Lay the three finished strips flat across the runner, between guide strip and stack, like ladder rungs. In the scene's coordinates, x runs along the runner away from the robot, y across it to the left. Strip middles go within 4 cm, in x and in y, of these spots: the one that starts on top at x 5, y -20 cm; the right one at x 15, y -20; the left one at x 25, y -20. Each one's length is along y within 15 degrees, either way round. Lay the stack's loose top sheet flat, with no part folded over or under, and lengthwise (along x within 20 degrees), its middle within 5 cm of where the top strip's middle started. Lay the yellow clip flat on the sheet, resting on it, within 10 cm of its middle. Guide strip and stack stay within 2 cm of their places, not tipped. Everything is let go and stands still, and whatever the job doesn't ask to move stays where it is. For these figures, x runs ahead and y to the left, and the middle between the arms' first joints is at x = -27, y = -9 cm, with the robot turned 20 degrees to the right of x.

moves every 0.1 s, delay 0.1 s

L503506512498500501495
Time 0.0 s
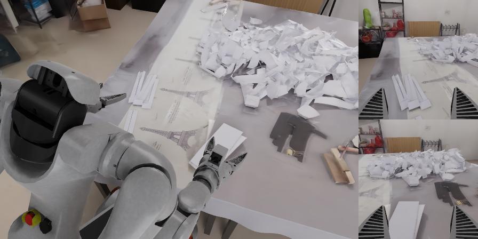C552 R543691367547539579586501448119e444645240 L427687438544537582588499452119e345643296

L506513523495500503495
L511515536494500504488
L514515543494500504491
L517516551494500504485
L517518556493500504490
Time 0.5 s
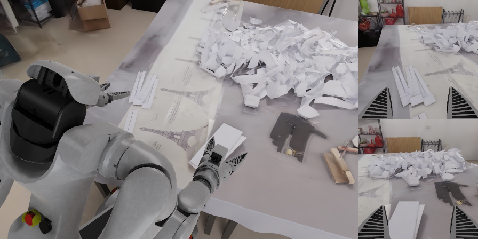C552 R543691367547539579586501448119e444645240 L430698450541549577588500453101e350666316

L515514552494500504488
L513510545495499504494
L512511539495500503490
L509513537494500504494e477486573
L505522546492499507486e483480582
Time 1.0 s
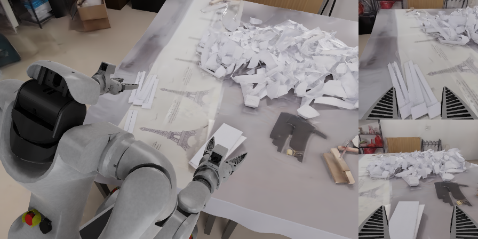C552 R543691367547539579586501448119e444645240 L437707470539560570588498452081e359682354

L508530555490498508490e498478590
L509536560489496509489e517481585
L509534556491493508495
L513532539491492505500
L514531527490490504500e541495538
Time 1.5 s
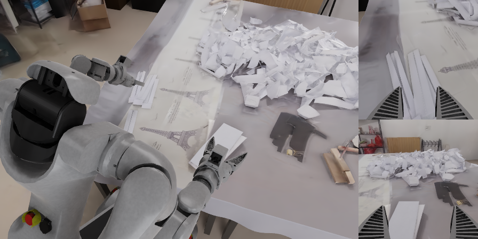C552 R543691367547539579586501448119e444645240 L442726490527576559591501458062e363675387

L513526517491492503500
L511519514494493502500
L509514509496495502500
L507512506496496501500e511493514
L504505505498497500500e503494510
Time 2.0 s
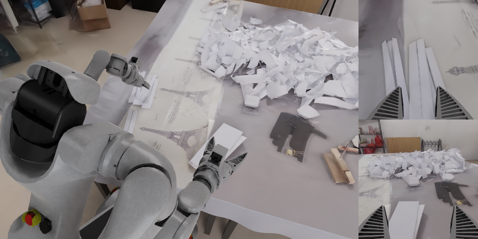C552 R543691367547539579586501448119e444645240 L448739496516585550595501468062e377674398

L498499506
L499498503
hold
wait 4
L500502500
L500505500
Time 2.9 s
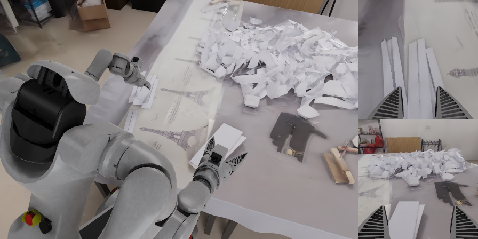C552 R543691367547539579586501448119e444645240 L448739497515585550595501470062e378672400

L500507500
L499506500
L499506499e491494504
L499506499e490493504
L493507502
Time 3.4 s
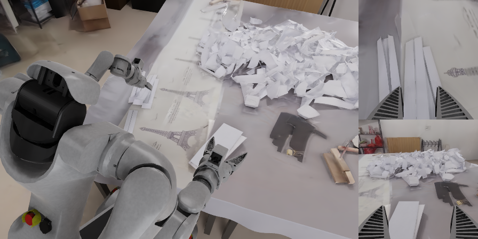C552 R543691367547539579586501448119e444645240 L449741497516585550595500469062e377671401

L496505500
L499506499
L499507499
L499507499
L499505499e494495503
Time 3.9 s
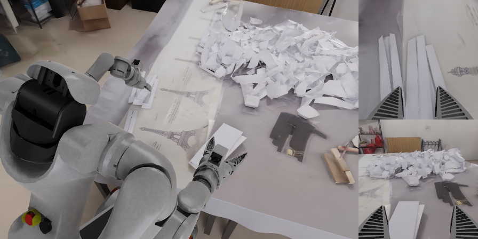C552 R543691367547539579586501448119e444645240 L448744498515585550595501470062e375670401

L499504500e494494504
L496502502
L498501501
hold
L500502500
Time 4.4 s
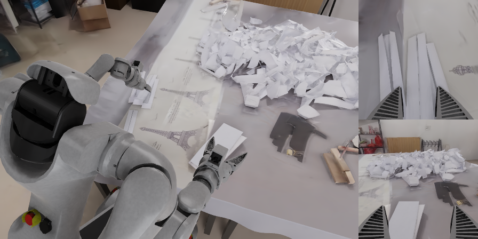C552 R543691367547539579586501448119e444645240 L448745497515585550595501470062e373669402

L500502499
L500502500
L500502500e496496503
L500503500e495495503
L497501502
L498501501
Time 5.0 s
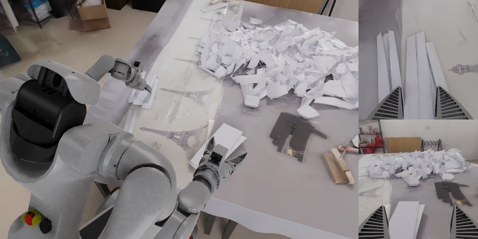C552 R543691367547539579586501448119e444645240 L448746497515585550595501470062e372668403

L500502499
L501503499
L500503499
L500503499
L500500500
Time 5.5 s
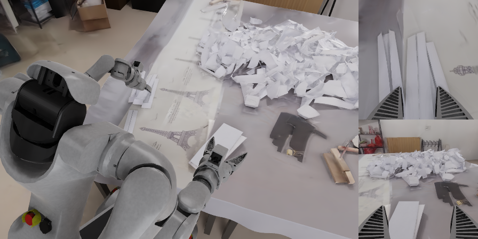C552 R543691367547539579586501448119e444645240 L448746498515585550595501470062e372667403

hold
hold
hold
hold
L500500499
hold
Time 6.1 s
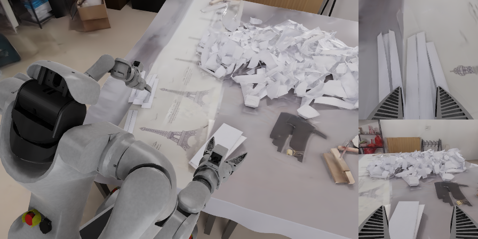C552 R543691367547539579586501448119e444645240 L448746498515585550595501470062e372667403

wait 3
L500500500500500500468
L500500500500500500468
L501500500500500500485
L501500500500500500487
L500500500500500500487
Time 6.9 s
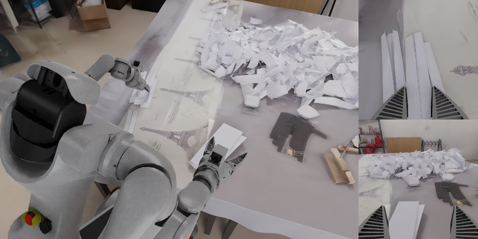C552 R543691367547539579586501448119e444645240 L448746498515585550595501470044e372667403

L500500500500500500487
L501487495
L502475489
L507476472501509500490
L511484457501517500490
L510494447500523501490e460484493
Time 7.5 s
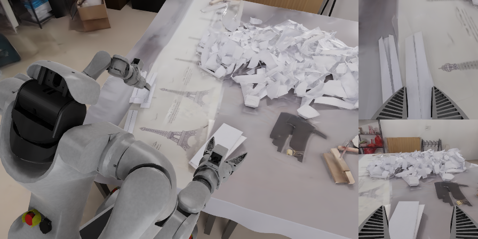C552 R543691367547539579586501448119e444645240 L451738490519585549593500463044e370668401

L510500443500525501490e455474498
L504502446501525501490
L506502446501525501490
L507503443501526502490
L508503442501526501490e472458508
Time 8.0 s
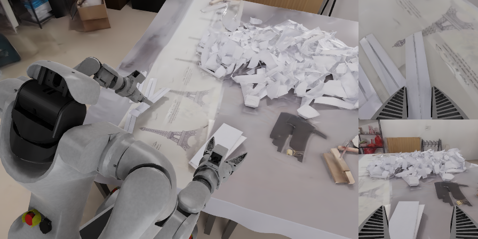C552 R543691367547539579586501448119e444645240 L458737462539585536568500427044e352658399

L508502443500526501490e477454511
L507499448501525501490
L510497448502525500490
L513497447502526499490
L513498445501526500490
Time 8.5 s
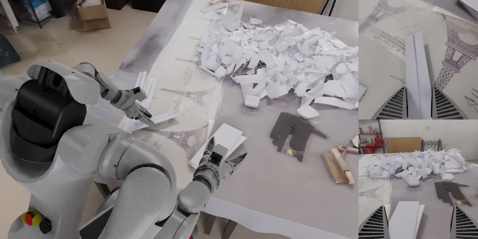C552 R543691367547539579586501448119e444645240 L463738432550585515528500404044e344642403

L514496447501526500490
L515497454501523499490
L514499461501521498490
L512503471501513498490
L510506480501505498490
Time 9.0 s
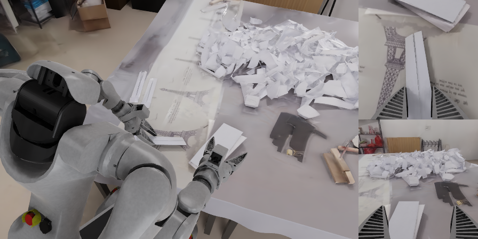C552 R543691367547539579586501448119e444645240 L468741407551586494489500401044e347638407

L508508485
L506509488
L505507492e502512496
L503506495
L501506495
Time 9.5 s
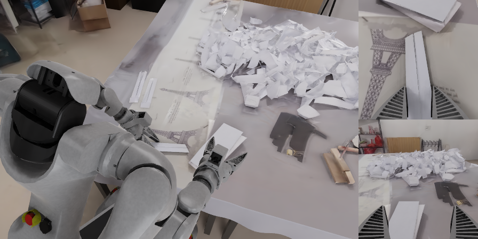C552 R543691367547539579586501448119e444645240 L471744401552585494486501401044e349643407

L501505496
L501502498500501500519
L501500499500501500519
L501499500501500500515
hold
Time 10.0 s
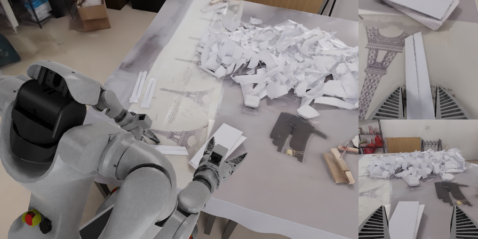C552 R543691367547539579586501448119e444645240 L471746400552585493486501401061e349644406

hold
hold
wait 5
L500488505
L499475510
L496477521499492501500
